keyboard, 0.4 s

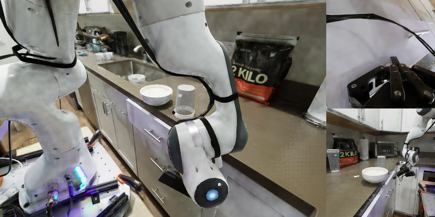R 78 454 487, -5 47 88, -87 -45 19, 1. Camera 380, 0 49 87, 100 -1 0

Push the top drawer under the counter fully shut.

> d9 r1 w7 i1 l1 x1
